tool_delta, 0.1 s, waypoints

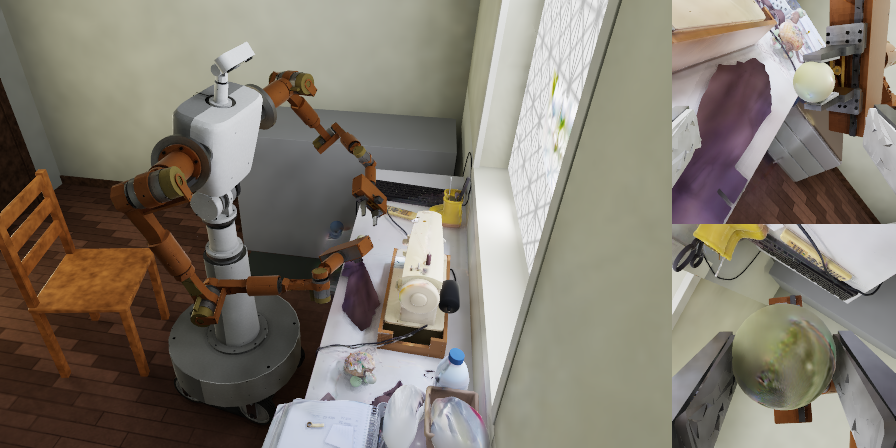R 82 996 1358, 46 21 86, -79 54 29, 30. L 119 981 1474, -6 25 -97, -64 -75 -15, 56. Camera 1163, 0 56 83, 100 0 0

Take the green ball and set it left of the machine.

R500502499501501500489 L492519552488491495500
